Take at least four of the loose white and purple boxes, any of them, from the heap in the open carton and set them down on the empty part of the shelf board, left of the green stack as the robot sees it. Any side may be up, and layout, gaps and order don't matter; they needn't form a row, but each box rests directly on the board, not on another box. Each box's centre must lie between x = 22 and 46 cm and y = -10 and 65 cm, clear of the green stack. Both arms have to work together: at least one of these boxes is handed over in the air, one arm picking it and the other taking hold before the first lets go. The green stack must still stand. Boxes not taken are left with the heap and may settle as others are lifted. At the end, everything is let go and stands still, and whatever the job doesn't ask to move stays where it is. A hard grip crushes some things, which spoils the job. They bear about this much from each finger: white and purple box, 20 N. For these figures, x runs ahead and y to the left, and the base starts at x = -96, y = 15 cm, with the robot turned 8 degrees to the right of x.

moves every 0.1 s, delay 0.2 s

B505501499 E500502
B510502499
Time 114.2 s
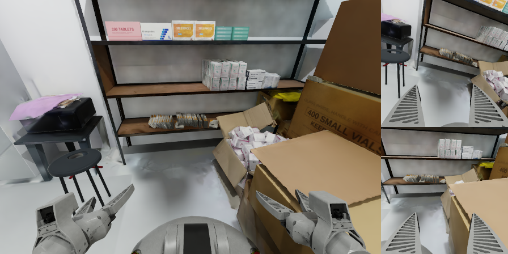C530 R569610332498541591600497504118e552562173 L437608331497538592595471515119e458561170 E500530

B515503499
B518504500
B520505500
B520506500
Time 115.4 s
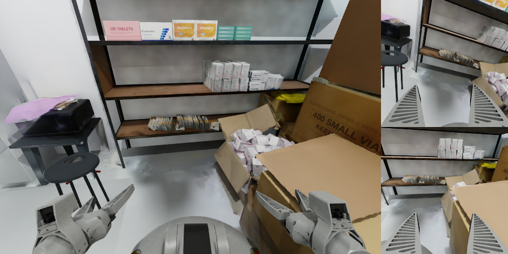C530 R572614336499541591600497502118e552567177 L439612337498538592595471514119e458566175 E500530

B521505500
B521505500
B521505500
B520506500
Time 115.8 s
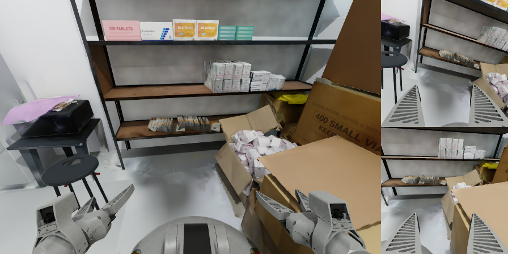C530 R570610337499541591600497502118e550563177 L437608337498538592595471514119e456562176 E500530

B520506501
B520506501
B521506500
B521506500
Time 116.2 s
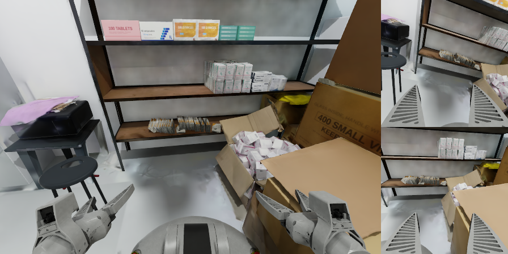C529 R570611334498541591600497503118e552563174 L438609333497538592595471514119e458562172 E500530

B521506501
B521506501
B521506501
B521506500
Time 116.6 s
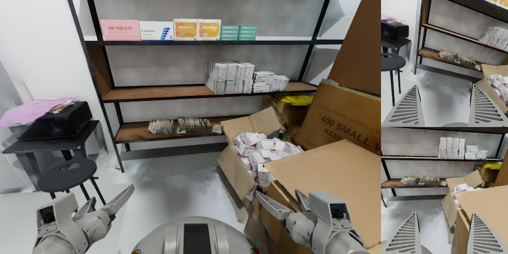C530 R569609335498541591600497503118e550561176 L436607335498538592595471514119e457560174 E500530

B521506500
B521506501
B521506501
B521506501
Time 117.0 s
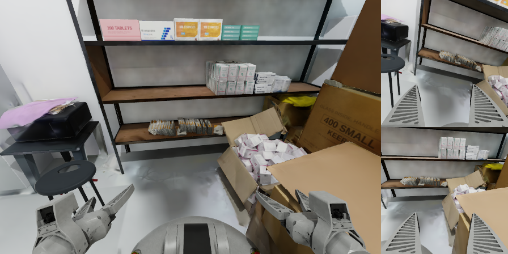C530 R569608333498541591600497504118e552561173 L437606331497538592595471515119e459560170 E500530

B521506500
B521506500
B521506500
B520506501
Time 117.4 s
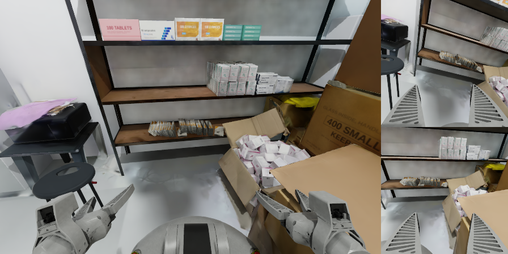C530 R570612335498541591600497503118e552565175 L437610334497538592595471515119e458564173 E500530

B520505501
B520505500
B521505500
B521506501
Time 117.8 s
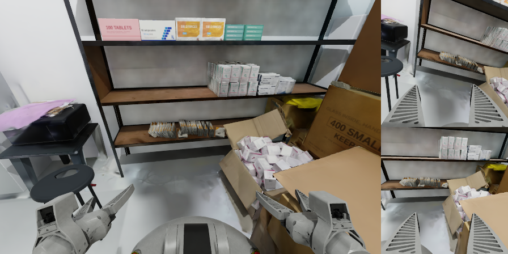C530 R568617332498541591600497503118e550570173 L436615331497538592595471515119e457569170 E500530

B521506501
B521506501
B521506501
B521506500
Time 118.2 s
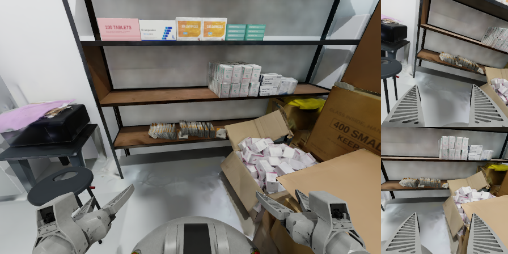C530 R571610335498541591600497503118e553562175 L438608334497538592595471514119e459561173 E500530

B521506500
B521506500
B521506501
B521506501
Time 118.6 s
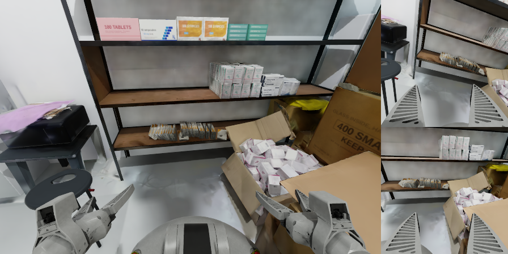C530 R569609336498541591600497504118e552561176 L436607334497538592595471515119e458561173 E500530

B521506501
B521506500
B521506500
B521506500
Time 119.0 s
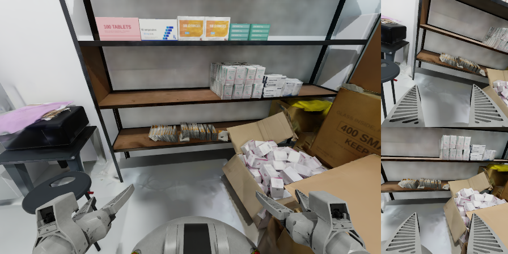C530 R571609333498541591600497503118e553562174 L439607332497538592595471515119e460561171 E500530

B521506501
B521506501
B520506500
B520506500
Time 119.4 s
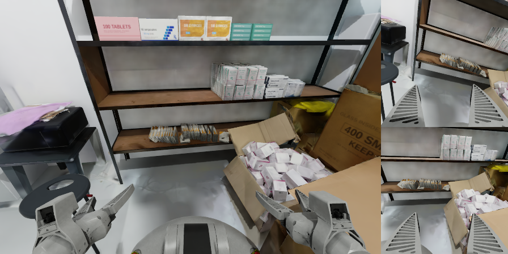C530 R570610335498541591600497503118e551562175 L437608334497538592595471515119e458561173 E500530

B520505501
B521505501
B521505501
B521506501
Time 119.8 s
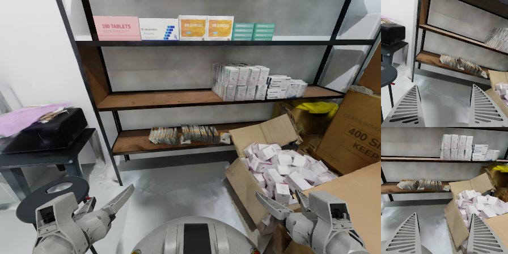C530 R571613339498541591600497504118e553566179 L438611338497538592595471515119e460565177 E500530

B521506500
B521506500
B521506501
B521506501
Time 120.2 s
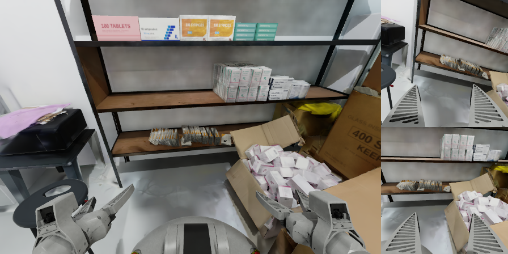C530 R571610334498541591600497503118e553563174 L439608334498538592595471514119e459562172 E500530

B521506500
B521506500
B521506501
B521506501
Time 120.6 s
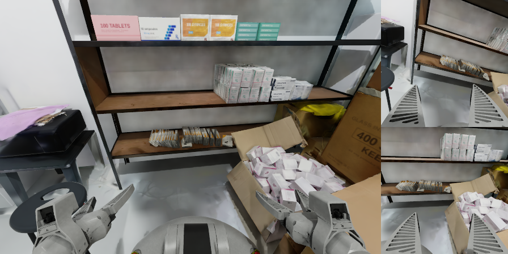C529 R574611337498541591600497503118e555563178 L441608337498538592595471514119e461562176 E500530

B521506501
B521506500
B520506500
B520506500
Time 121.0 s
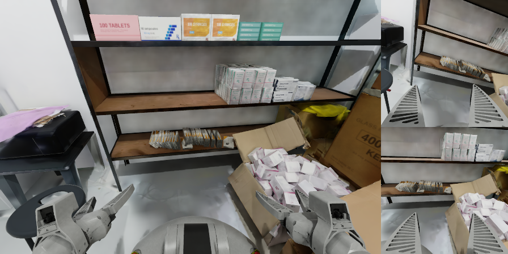C530 R570614339498541591600497503118e552566179 L438612338497538592595471514119e458565177 E500530

B520506500
B521506501
B521505501
B521505501
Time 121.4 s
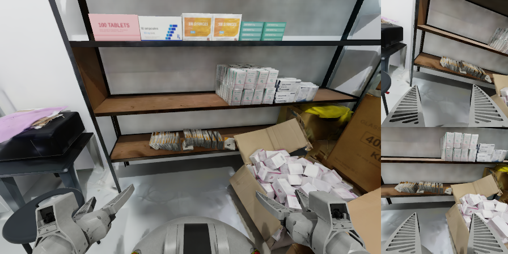C530 R571617331500541591600497502118e550569171 L438615332499538593595471513119e456568171 E500530

B521505501
B521506500
B521506500
B521506500
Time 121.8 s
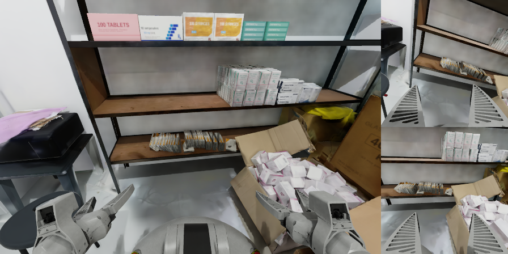C531 R570613336496541591600497505118e555565176 L437611332495538592594471517119e462564171 E500530

B521506501
B521506501
B521506501
B521506500
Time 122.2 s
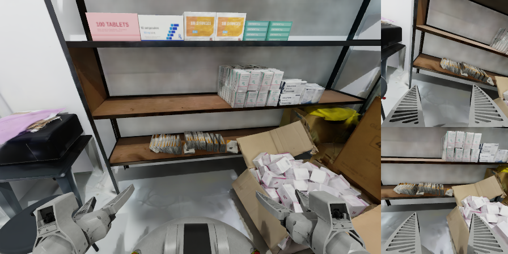C530 R570610331498541591600497503118e551562171 L437608331498538592595471514119e457562169 E500530

B521506500
B521506501
B521506501
B521506501
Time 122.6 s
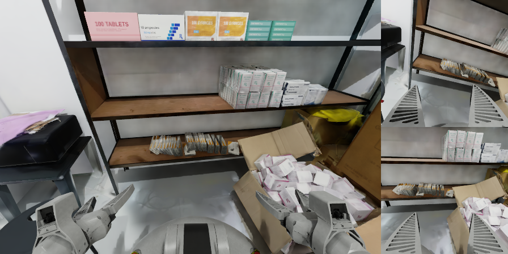C529 R570609335499541591600497503118e550561176 L437607335498538592595471514119e457560174 E500530

B520506500
B520506500
B520506501
B521506501
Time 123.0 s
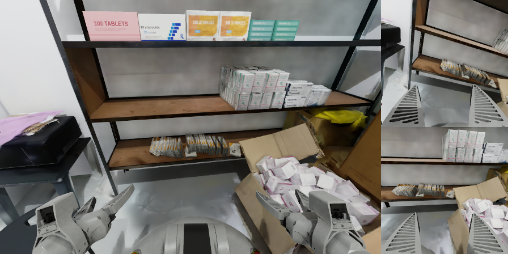C530 R570612334497541591600497505118e554564174 L438610332496538592594471516119e461563171 E500530

B521506501
B521505500
B521505500
B521505500
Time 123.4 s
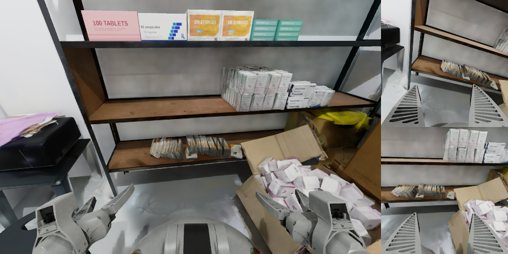C530 R569613334498541591600497503118e550566174 L436611333497538592595471514119e457565172 E500530

B521506501
B521506501
B521506501
B521506500
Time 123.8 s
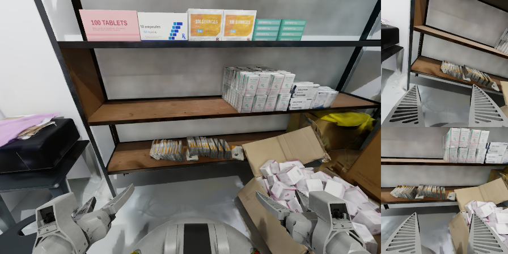C530 R571609333499541591600497503118e552562173 L438607333498538592595471514119e458561171 E500530

B521506500
B521506500
B521506500
B521506501
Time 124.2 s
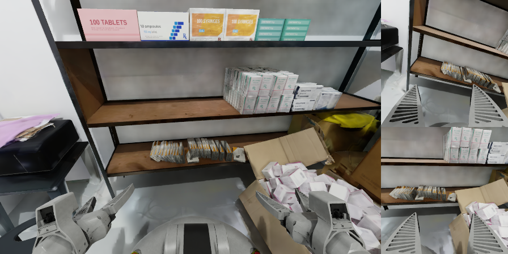C529 R571609336500541591600497502118e550562176 L438607337499538593595471513119e456561175 E500530

B520506501
B520506501
B520506500
B516505500
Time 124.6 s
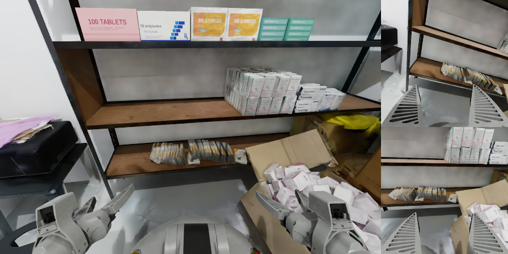C530 R569610332498541591600497503118e551563172 L436608332498538592595471514119e457562170 E500530

B511503500
B507502500
hold
hold
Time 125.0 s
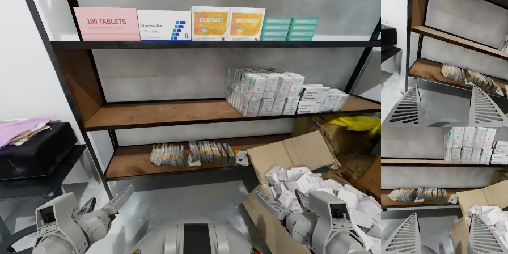C529 R569611335498541591600497503118e551563175 L437609334497538592595471514119e457563173 E500530

hold
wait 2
R509505499498501500500
R518511497496501501500
R530517496491502502500
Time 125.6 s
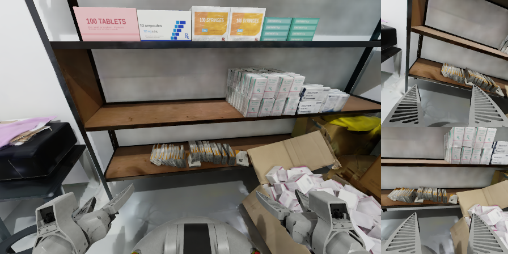C529 R571612334499542591600497503118e552566176 L437609334497538592595471514119e457563173 E500530

R538522495488504502500
R535519498488504502495e520545532
R531517499488504502495e526548539
R528514500488503501495
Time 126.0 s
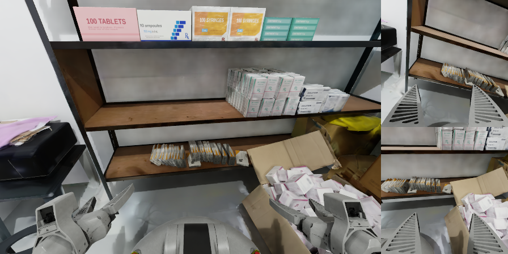C529 R585621331502556583600500498116e556578185 L437609334497538592595471514119e457563173 E500530

R527512500489503501500
R517506503493502502495
R510503504496501501500
R507503502497501501495
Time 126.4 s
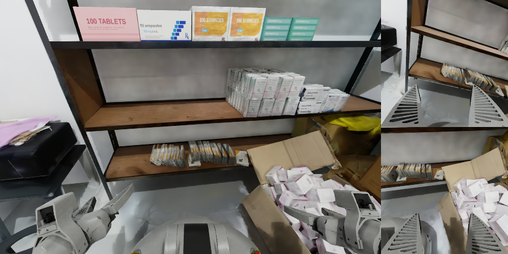C529 R595627330504568573600500494110e565592199 L437609334497538592595471514119e457563173 E500530

R509504499496502500500e546493501
R512505498494502499500e552490502
R516506497494502499500e550489505
R521509497492502499495e550488510
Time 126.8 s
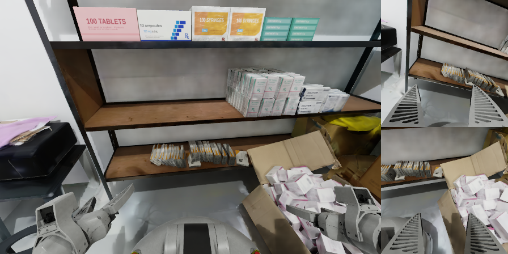C529 R597628331504572570600503492104e578594205 L437609334497538592595471514119e457563173 E500530

R522511497491502499495
R526511498490503499495
R528512498489503500500e548480519
R538518497485504500495e561463522
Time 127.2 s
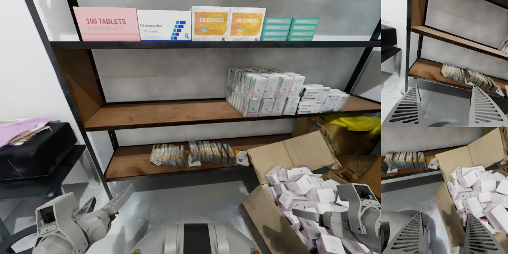C529 R604633329505580560599503488098e597588211 L437609334497538592595471514119e457563173 E500530

R544525494480506501500
R549531493478506501500
R553532494478506500500e549446545
R550533497481505500500e538449545
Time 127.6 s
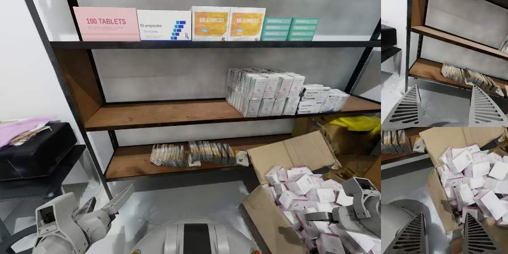C529 R619643326505593537598502480093e617575223 L437609334497538592595471514119e457563173 E500530

R545537495482504501500
R533529498488503500500
R523516508495502498500
R509507507
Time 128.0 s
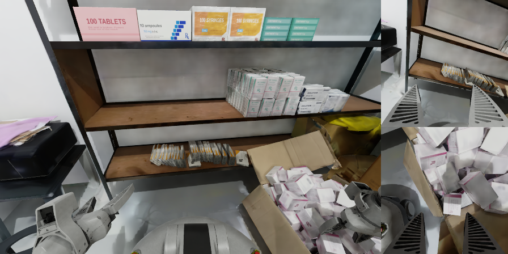C529 R636658324505599512596498473093e629561239 L437609334497538592595471514119e457563173 E500530

R505498507
R501498503
R501499502
hold
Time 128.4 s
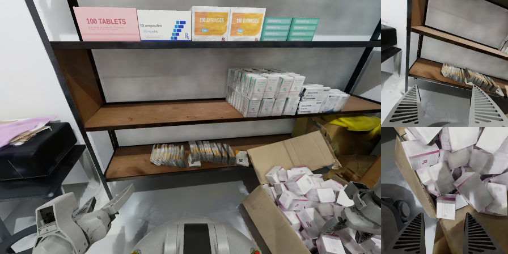C529 R638660325506599511596497473093e630558243 L437609334497538592595471514119e457563173 E500530

hold
hold
hold
hold
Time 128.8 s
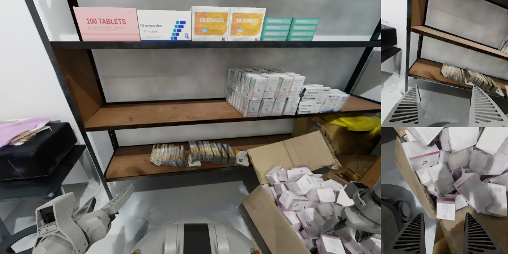C529 R638660325506599511596497473093e630558244 L437609334497538592595471514119e457563173 E500530

R500508499
R501515498
R502521500500502499495
R503524502501503498495
R504524505501502498495e493520502
R502525505501502499495e491526504
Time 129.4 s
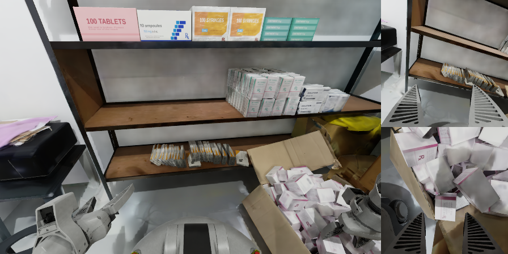C529 R639669324508599510596496471088e629560244 L437609334497538592595471514119e457563173 E500530

R500519510502501500495
R501516508501501500495
R500512506501501501495
R501508507502500501495e494513503
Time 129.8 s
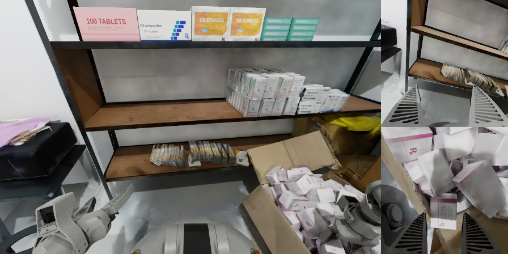C529 R640679324509599509595494470081e627567245 L437609334497538592595471514119e457563173 E500530

R500507503501500500495e494512502
R496506502500500501495
R500504501500500500495
R500502500500500500495
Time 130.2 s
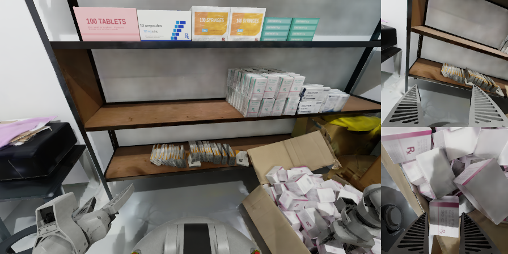C529 R640682326509599511595495470073e625570245 L437609334497538592595471514119e457563173 E500530

R499501499500500500495
R499501500500500500495
R498495497500500500495
R498488495500500500495
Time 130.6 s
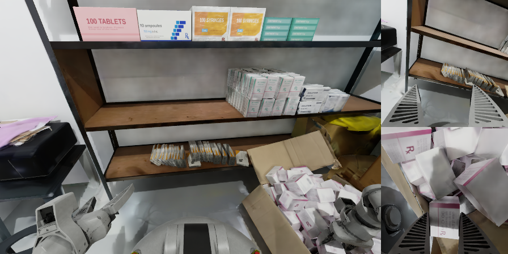C529 R640682326509599511595495470067e625570245 L437609334497538592595471514119e457563173 E500530

R497479490499500500495
R495474486498500500495
R493470484498500500495
R491467484498499500508
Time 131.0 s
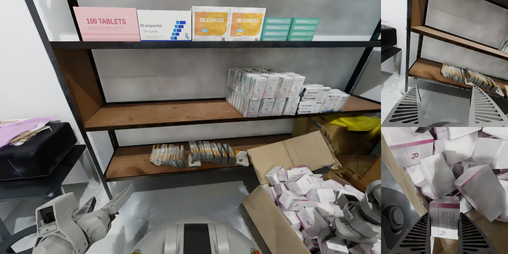C529 R639673326509599512595495469064e626567243 L437609334497538592595471514119e457563173 E500530

R491476487
R492484492
R496491497e505487499
R499497498e504489499
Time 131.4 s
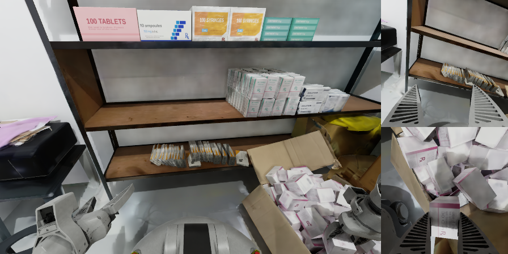C529 R636662323509599511595495469064e628563240 L437609334497538592595471514119e457563173 E500530

R499501497
R498499500
R498499500
hold
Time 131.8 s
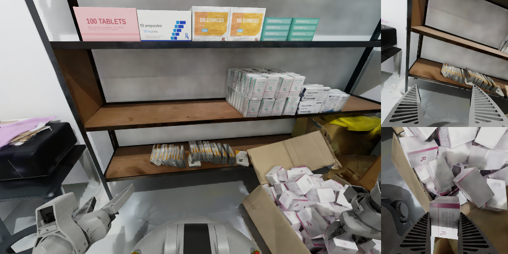C529 R636662322509599511595494470064e629561240 L437609334497538592595471514119e457563173 E500530

hold
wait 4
R493495505501499501500 L509502503501502501500
R486490509502498501500 L517503506502503503500
R474483517504494503500 L531507511504508506500e463506501
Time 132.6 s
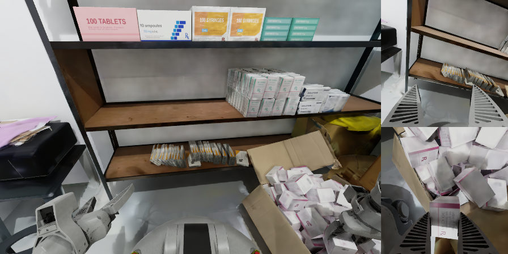C529 R635661323508599511595495470064e629560240 L437609334498538593595471514119e456563173 E500530

R464479523506491504500 L542510515506512509500e453512506
R452475529509486507500e502494504 L555511519510517513495
R446473534511483509500e502496505 L559510521512520515495
R446477529510482508500 L558510521513522516495
